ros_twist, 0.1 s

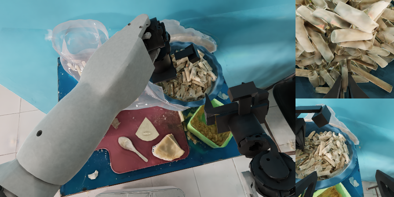R 445 -246 168, 93 -1 -38, 12 -95 30, 89. L 549 -119 75, 4 -32 -95, -99 -13 0, 10. Camera 271 -24 569, 39 -5 -92, -7 -100 3

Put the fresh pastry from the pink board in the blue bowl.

right_twist: {linear: {x: 0.000, y: 0.000, z: 0.000}, angular: {x: 0.00, y: 0.00, z: 0.00}}
right_gripper: {position: 0.089}
left_twist: {linear: {x: 0.000, y: 0.000, z: 0.000}, angular: {x: 0.00, y: 0.00, z: 0.00}}
left_gripper: {position: 0.008}
